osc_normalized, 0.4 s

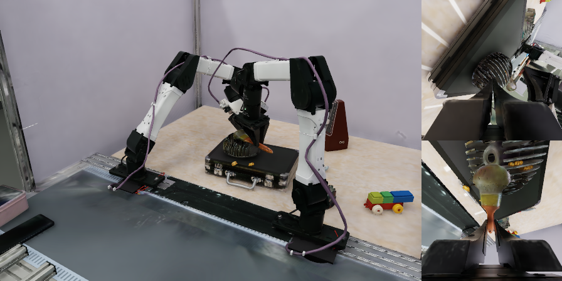R 197 -58 152, 17 8 -98, 93 -35 13, 18. L 318 43 118, -31 -64 -70, -29 -64 72, 0. Camera -836 -459 670, 79 44 -42, 49 -87 0

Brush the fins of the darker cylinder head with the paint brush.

[0.141, -0.264, 0.066, 0.056, -0.029, -0.269, 1.00, -0.016, -0.016, 0.068, -0.007, -0.004, 0.000, 1.00]
